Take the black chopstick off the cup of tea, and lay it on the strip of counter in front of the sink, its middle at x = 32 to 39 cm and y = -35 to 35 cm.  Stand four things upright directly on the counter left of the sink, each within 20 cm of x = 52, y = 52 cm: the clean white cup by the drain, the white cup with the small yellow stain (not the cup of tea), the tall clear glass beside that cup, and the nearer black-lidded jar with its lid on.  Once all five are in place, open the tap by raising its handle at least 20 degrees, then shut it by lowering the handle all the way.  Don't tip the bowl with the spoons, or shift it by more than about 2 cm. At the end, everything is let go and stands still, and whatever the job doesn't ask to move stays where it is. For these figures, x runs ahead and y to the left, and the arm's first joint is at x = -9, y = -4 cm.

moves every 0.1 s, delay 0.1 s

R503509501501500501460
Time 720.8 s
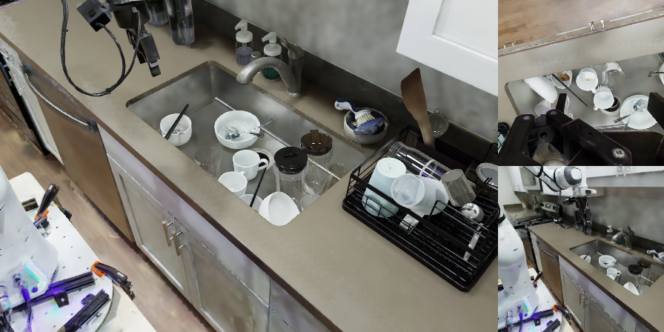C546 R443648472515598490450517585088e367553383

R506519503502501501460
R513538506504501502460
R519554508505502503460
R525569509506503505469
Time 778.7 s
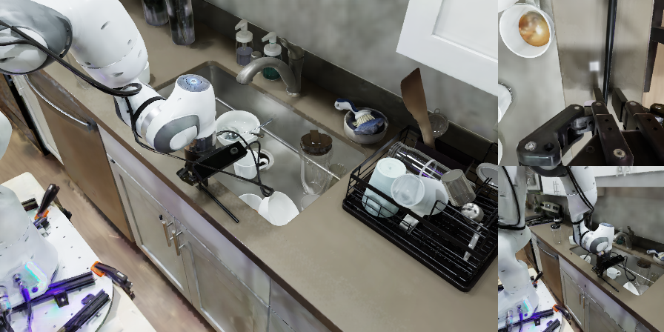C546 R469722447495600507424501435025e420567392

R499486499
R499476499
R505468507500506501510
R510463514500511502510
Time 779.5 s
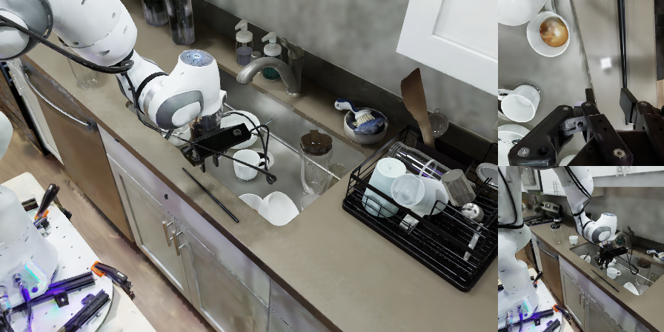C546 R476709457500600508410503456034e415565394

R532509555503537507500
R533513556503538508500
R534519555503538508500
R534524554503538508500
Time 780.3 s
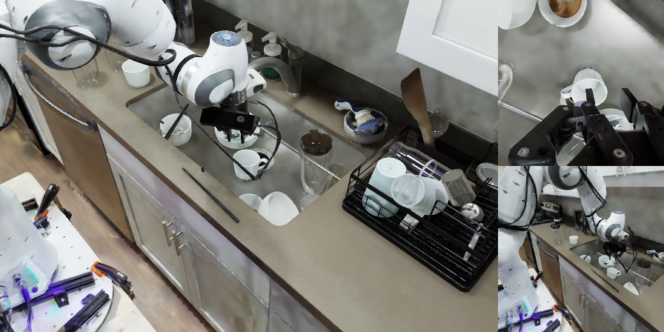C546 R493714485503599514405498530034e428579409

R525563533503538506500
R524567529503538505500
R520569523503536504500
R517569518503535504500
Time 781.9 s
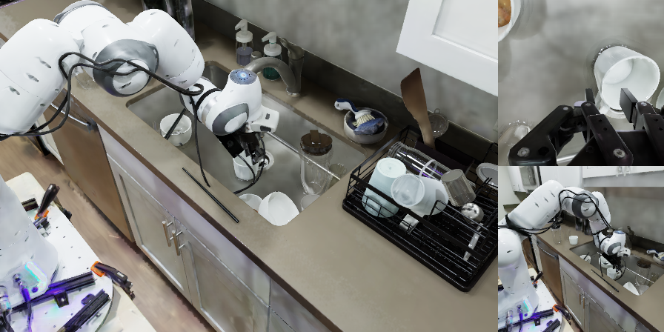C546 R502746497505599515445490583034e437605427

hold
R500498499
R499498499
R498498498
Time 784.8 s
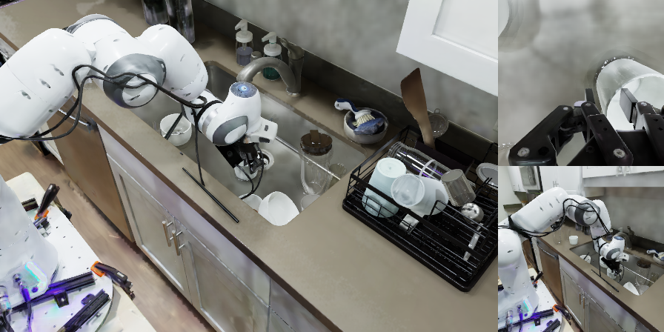C546 R500757497503599515444490582034e439613429

R509511510
R508509510
R507509509501500498466
R507510509501500498466
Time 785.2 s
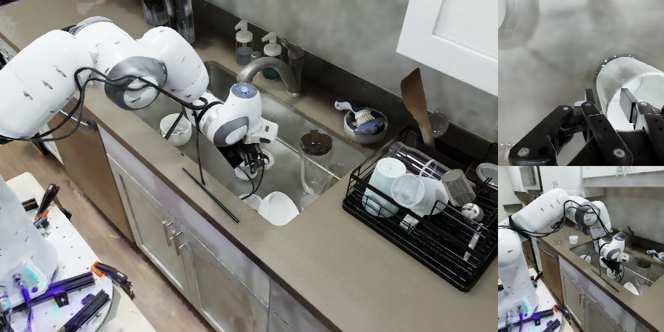C546 R501757498503599515444489582031e439614429

R506509507501500498470
R505507505500500498480
R504504503500500499489
R501500501500500500493
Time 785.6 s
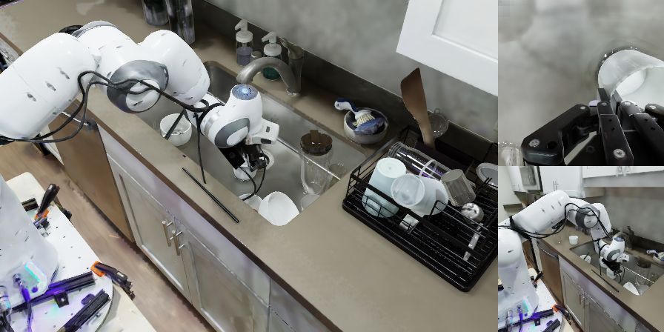C546 R502759500505599516444490582007e439616430

R501500499500500500493
R500500498500501500493
R500500498
R500500498
R500500498
R500500498
R500500498
R500500498
R500500498
R500500498
R499500498
R499500498
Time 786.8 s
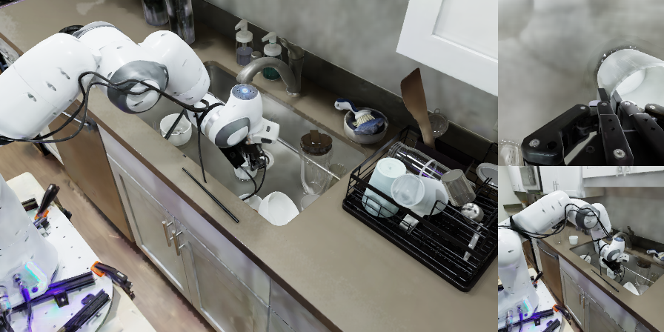C546 R503759500505599516444490582007e439617430

R499500498
R498493498
R498485498
R498476498
R498466498
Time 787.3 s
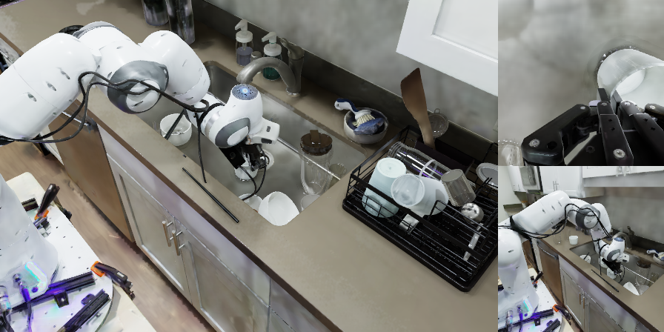C546 R503759500506599516445490583007e439616430

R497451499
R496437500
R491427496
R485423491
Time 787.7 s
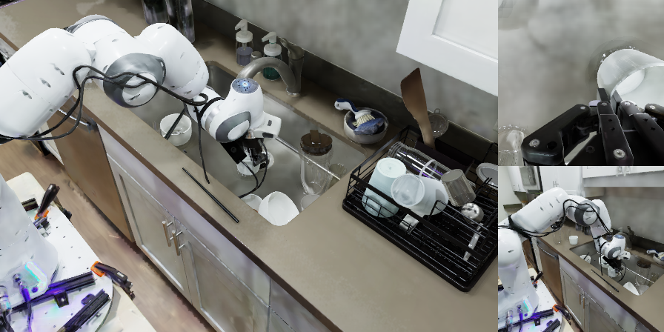C546 R505749501508598517445490583007e437609429

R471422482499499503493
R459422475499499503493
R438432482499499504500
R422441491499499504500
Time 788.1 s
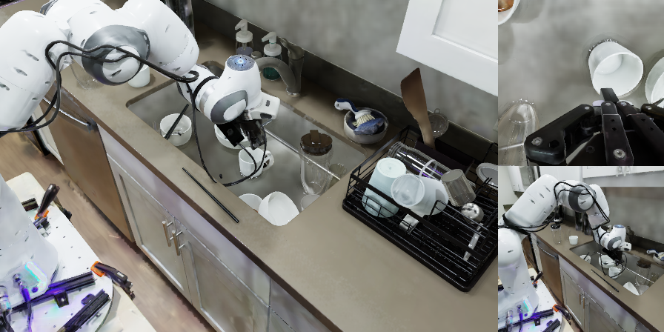C546 R501730498509598518445490583001e431594425

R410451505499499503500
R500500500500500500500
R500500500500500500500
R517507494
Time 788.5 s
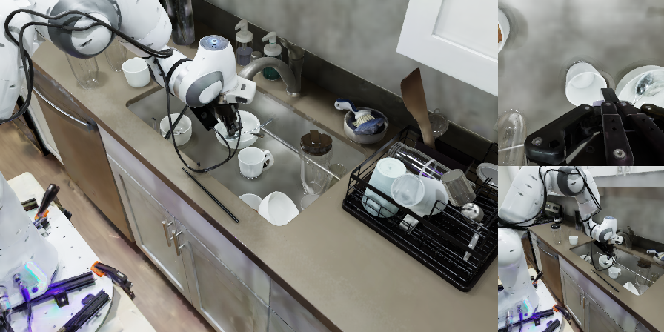C546 R488722500508598517446490583001e425584423

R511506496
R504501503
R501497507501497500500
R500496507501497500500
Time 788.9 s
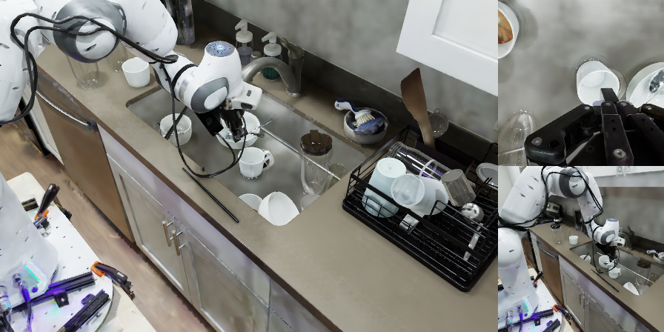C546 R491725498508598517447490584001e426585423

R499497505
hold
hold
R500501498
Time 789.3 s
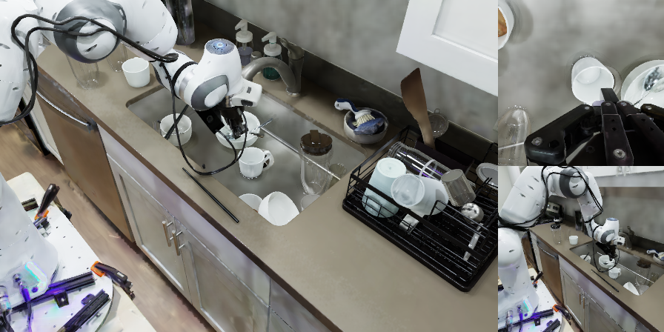C546 R491724499508598518445489583001e426586423

R499501498
hold
hold
hold
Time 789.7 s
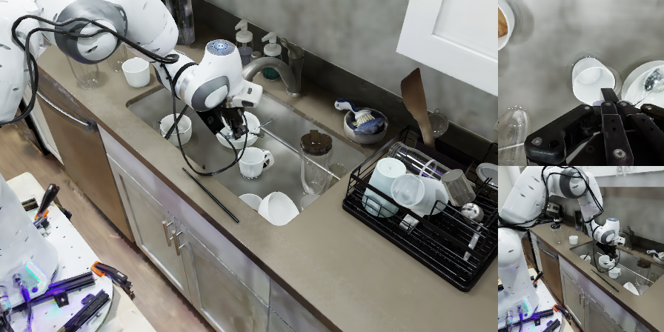C546 R491724499508598518445489583001e427586423

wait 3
R506508500499500500534
R512516501499500500534
R525532502499499500530
R536546503499498500521
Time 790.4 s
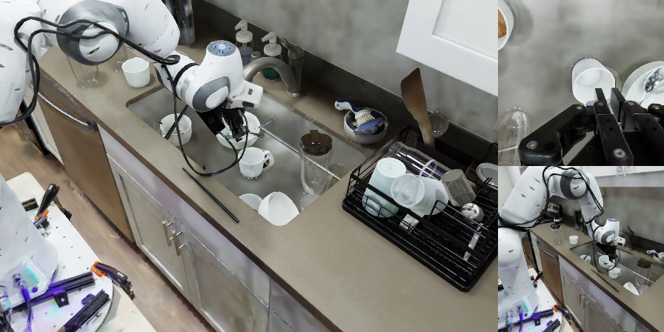C546 R492726499507598518445489583022e429589424

R542553504499497499512
R544555506499497499500
R537546507
R531536508
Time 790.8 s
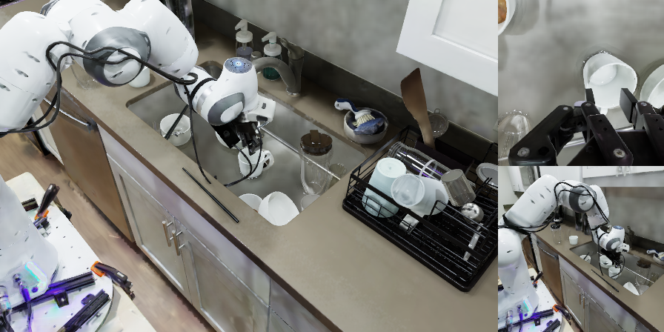C546 R502741500506598517444489582034e435601426

R521521507
R514510505
R508504503
R505501501
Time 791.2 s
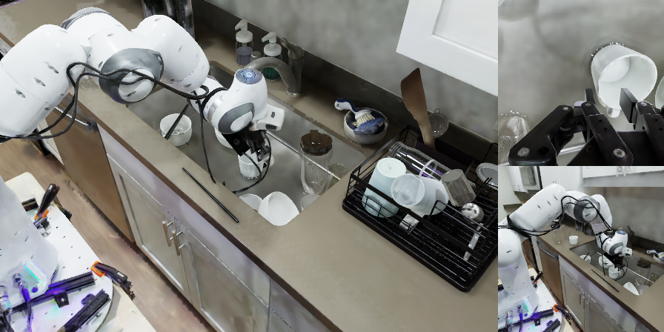C546 R506746501506598518444489582034e438609427

R503500500
R502501499
R501502499
R500502499
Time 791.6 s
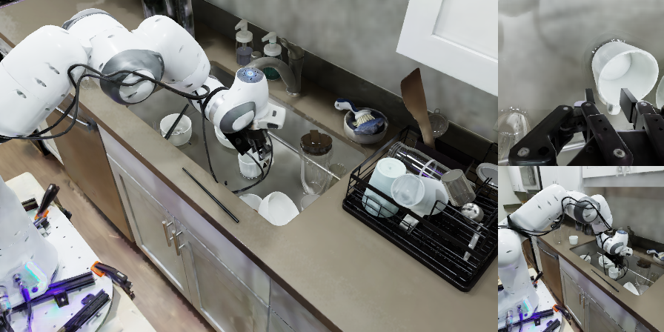C546 R507746501506598517443489581034e438609427

hold
hold
hold
hold
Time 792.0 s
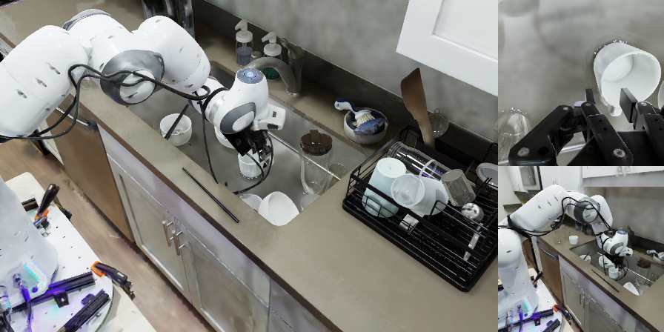C546 R507746501507598517442490581034e438609428

hold
hold
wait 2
R499508500500502499500
R497516501499503499500
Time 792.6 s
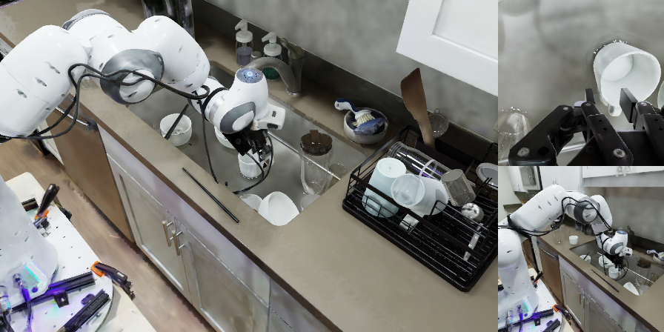C546 R507746501507598516442490581034e438610428

R498525503
R499531505
R503530507
R506527507
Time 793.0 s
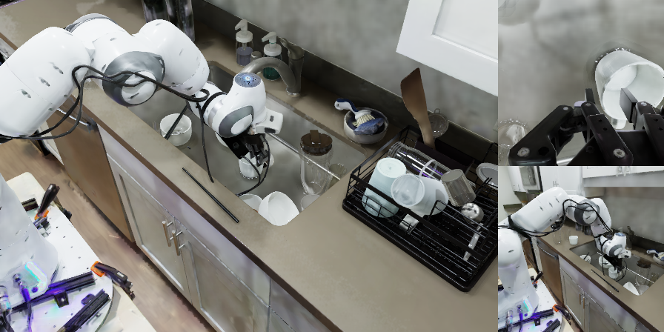C546 R505753501506599514444492582034e438614430

R507521507
R507516507
R506510506
R506506505
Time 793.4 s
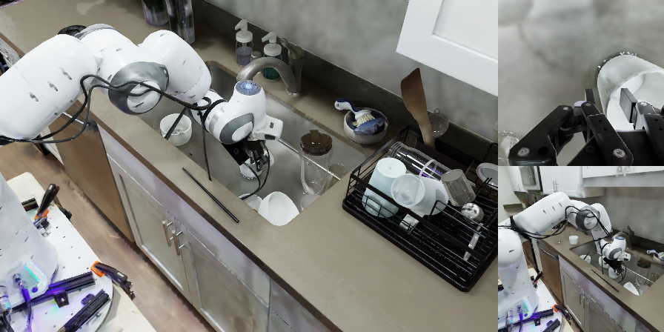C546 R506759502506599514444492582034e439619431

R505503504
R504502504
R503501503502500498466
R503502503502500498466
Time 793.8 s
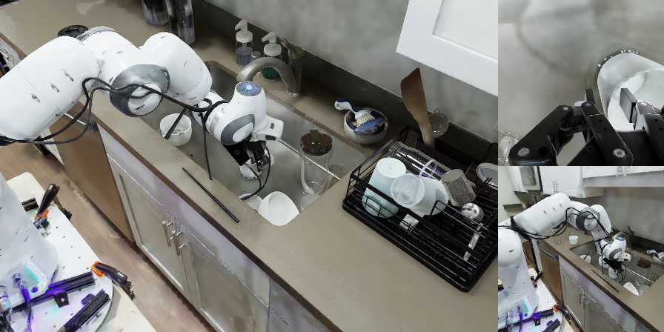C546 R506759502507599514444492582031e439620431

R502502502501500499470
R501502501501500499480
R501500501500500500489
R500500500500500500493
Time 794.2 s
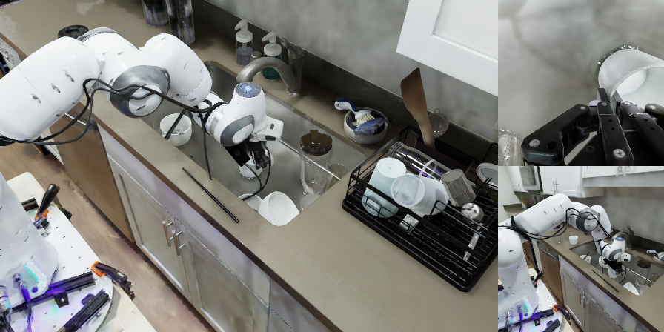C546 R507759503508599515444492582007e439620432

R500500500500500500493
R500500500500500500493
R501492499
R502485498
R502475498
R502466497
R502450497
R499438495
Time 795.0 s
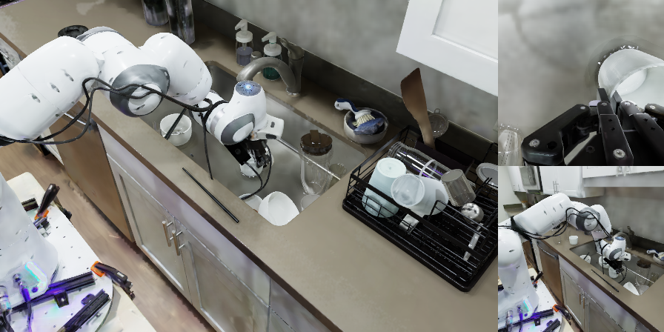C546 R508756504509598516444492582007e438618431

R492430489
R484426483499500503493
R468425474499500504493
R455425468499500504493
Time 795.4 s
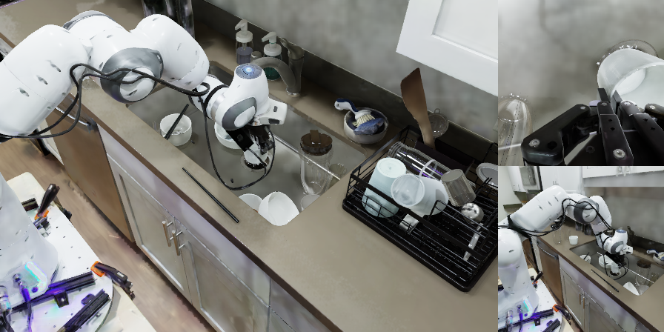C546 R510740504512598518444492582007e436606429

R435432476499500504493
R419438486499500503493
R408446500
R404452509
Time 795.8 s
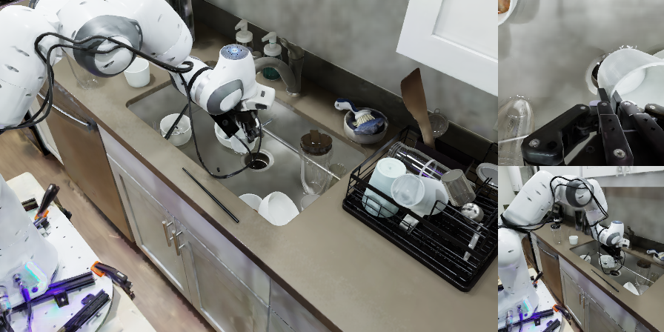C546 R495726502509598517444491582007e428590426

R405456513
R408458514501500499493
R413458512
R417458511
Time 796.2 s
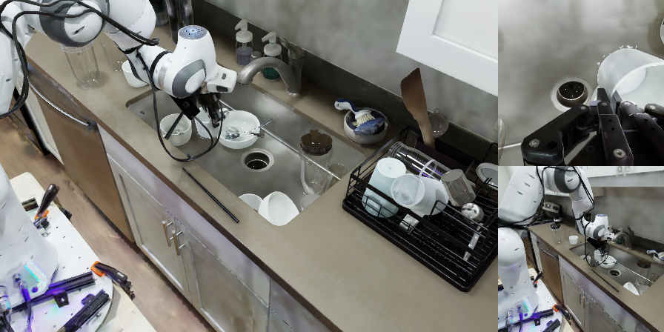C546 R467718511508598518443490582007e415579427

R420458510
R421457511
R422459512501501498493
R422460513
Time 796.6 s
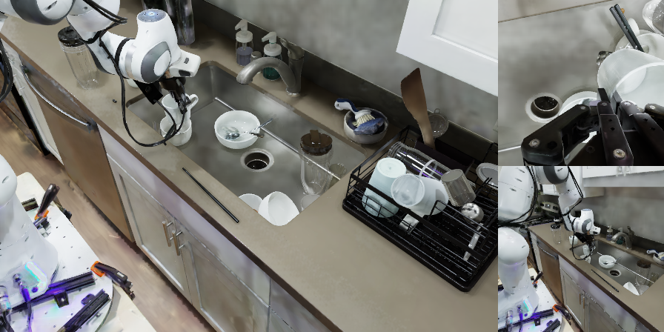C546 R443710519508598518443489582007e403572427

R422464514
R423468515500501498493
R424473517
R425478518
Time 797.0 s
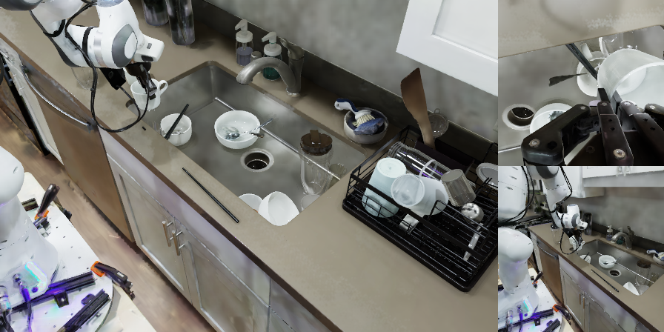C546 R418704528509597521443488581007e393569427

R429483520499501498493
R434485524
R448489523
R459493521
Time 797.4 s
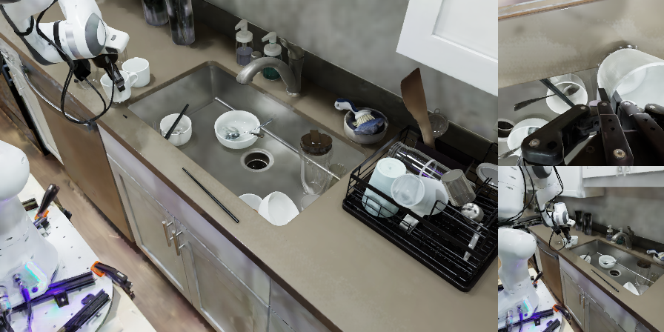C546 R394702534510597521443488581007e385569430

R475500516
R486505512
R494507508
R498508505
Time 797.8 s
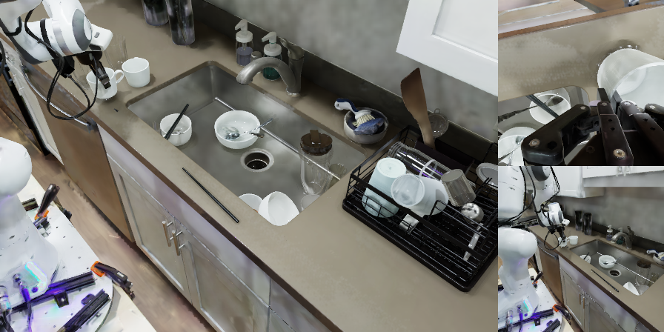C546 R386705538510597521444488582007e382571433

R500506504
R500505503
R500502503
R501501504
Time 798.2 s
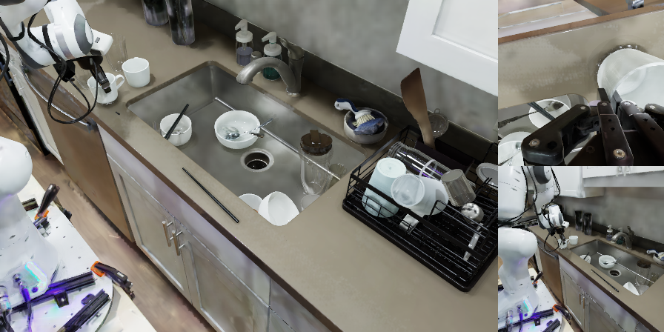C546 R385710538510598519444490582007e382573436

R501499504
R501499504
R500501502
R500504501
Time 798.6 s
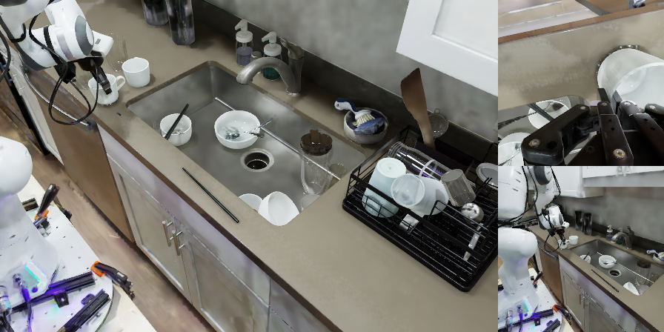C546 R385710539511597520444490582007e382574437

R500503501
R500503500
R500503499
R500503499
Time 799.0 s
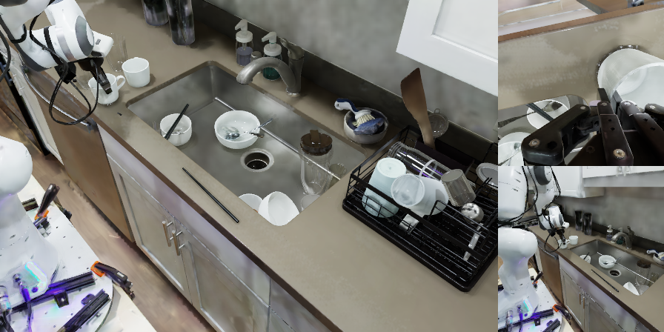C546 R385710540511597520444489582007e382574437

R500503499
R500503499
R500503499
R500503499
R500503499
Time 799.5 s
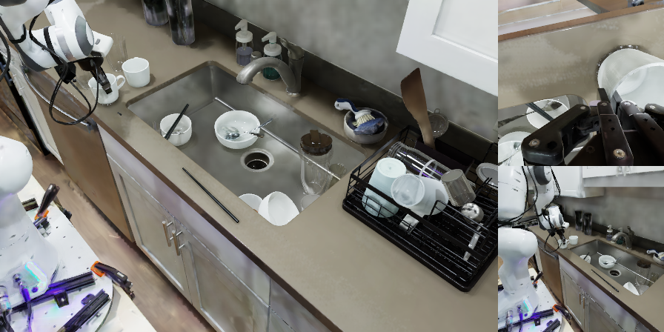C546 R385710540511597520444489582007e382574437

R500502499500500500525
R500502499500500500525
R500501499500500500523
R500496500501500500514
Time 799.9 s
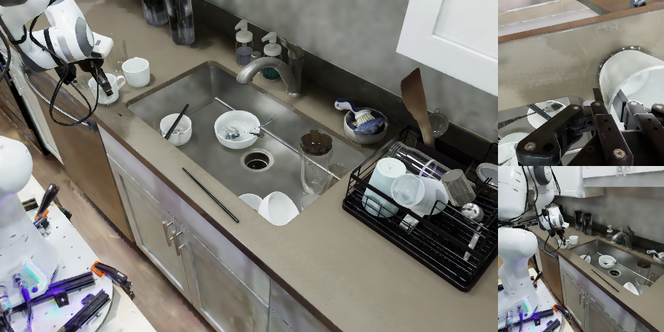C546 R385712539511597520444490582027e382575438

R500482500501500500505
R499470499
R500453495
R501438490
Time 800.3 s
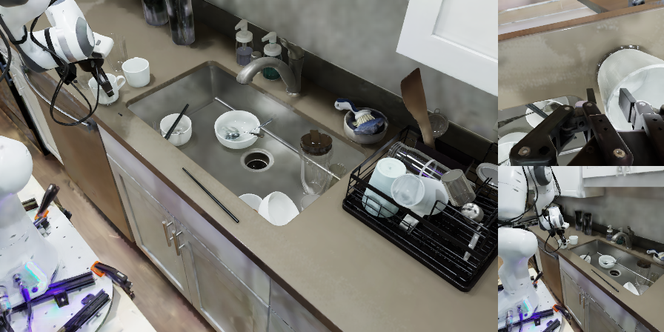C546 R385709541511597522444488582032e381573436

R515430481500499498518
R528427473500499496518
R548433465500498494515
R561440459501497493506
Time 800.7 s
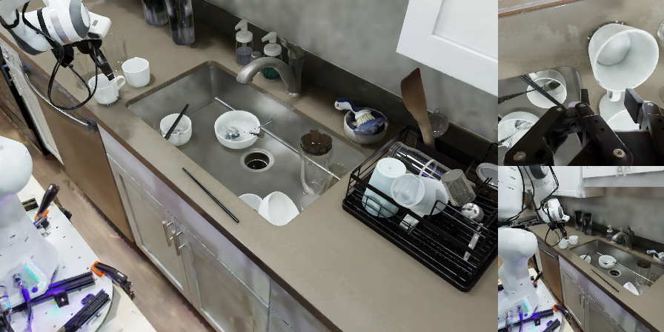C546 R392692541515596525444488582050e382567428

R571447458501496492500
R575452459502496491500
R576457463502496490500
R575460468503495490500
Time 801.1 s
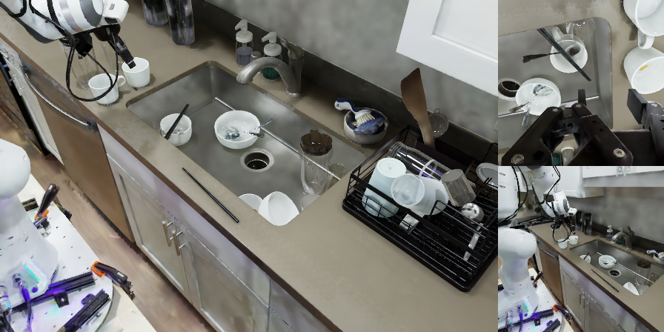C546 R415678535523593528442491581050e384561417

R575464474504495490500
R576467478505494491500
R577468480505494491500
R578469481505494490500
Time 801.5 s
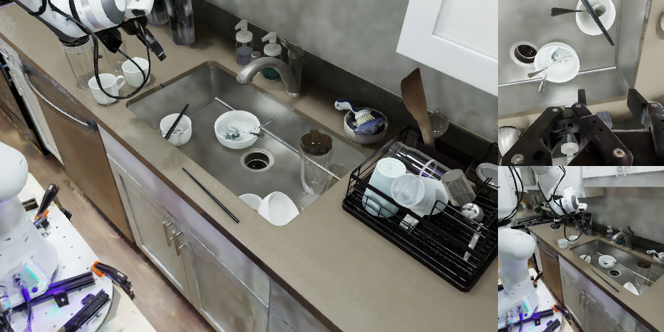C546 R440670531531589533439492579050e388560412

R578468484504495490500
R578467487504495489500
R580469492504495489500
R582473496505495489500
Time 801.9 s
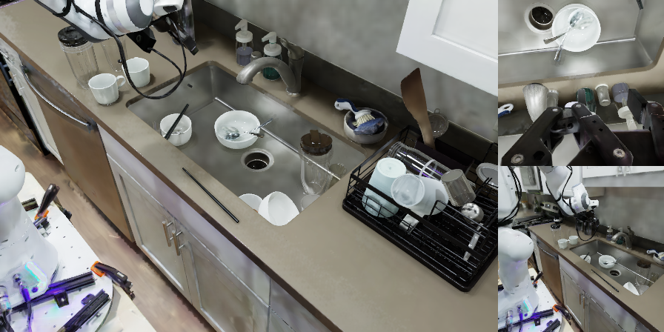C546 R464662527539584538436494577050e392560411

R584481503505495490500
R586487509505495490500
R586494517505495490500
R586498523505495490500
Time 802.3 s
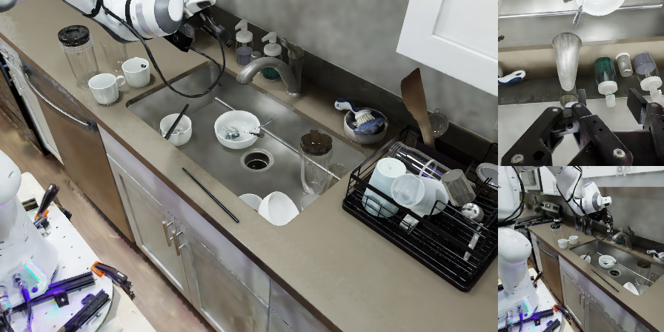C546 R489658527546577544434498575050e400564415

R577502528504495492500
R570504529504496493500
R555502527504497494500
R543500523504497495500
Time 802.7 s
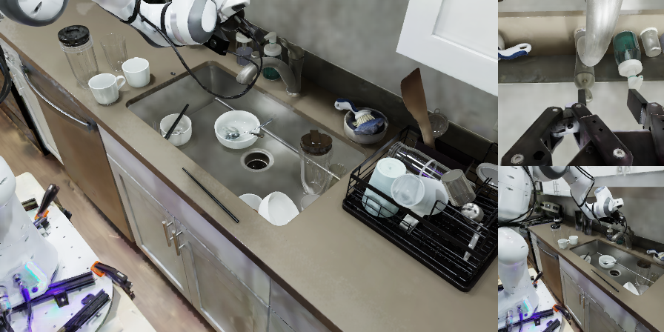C546 R510661534551572547431501573050e410573423

R527496516503497497500
R516493510503498498500
R509490505
R506489502
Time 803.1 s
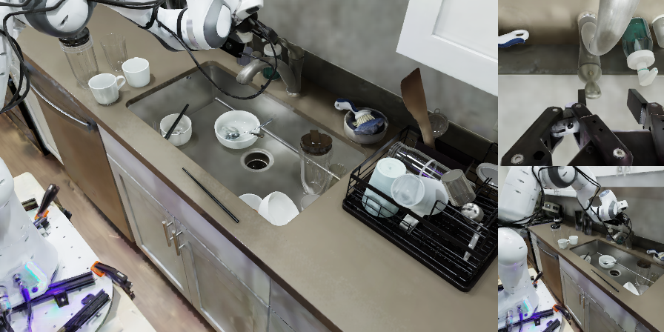C546 R515662538552570549431501572050e415578426

R504489500
R504490499
R503492498
R501494497
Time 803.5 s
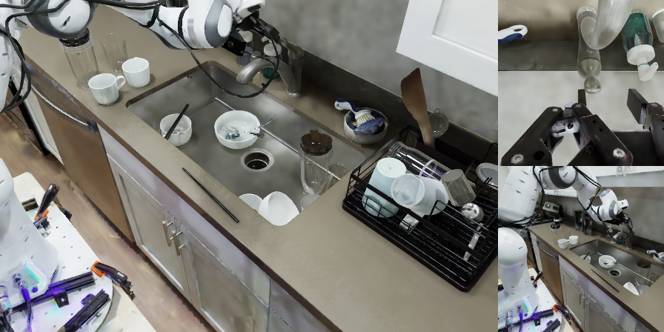C546 R516661538552569550430501572050e416579426

R499497497
R498498498
R497498498
R497498498
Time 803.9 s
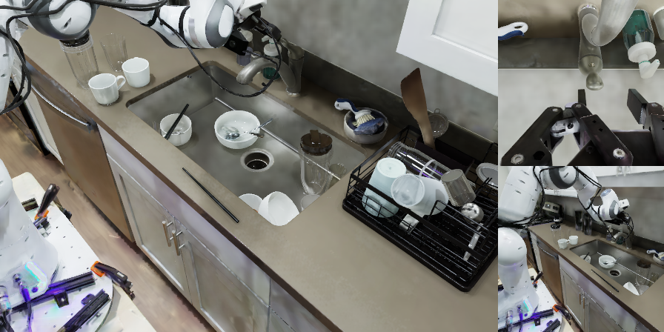C546 R517660538552569551430500571050e416579426

R498499498
R498500497
R498501497
R498502497
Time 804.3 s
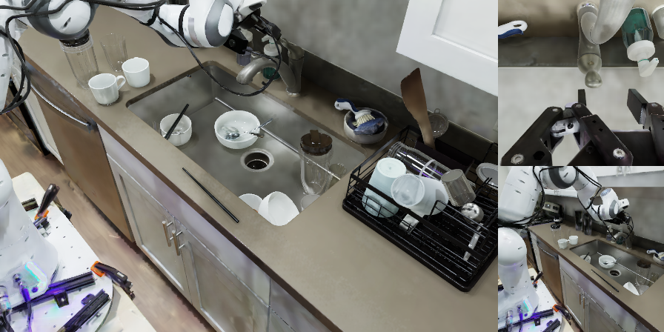C546 R517659538552569551430500571050e416578426

R498502497
R498501498
R499500498
hold
hold
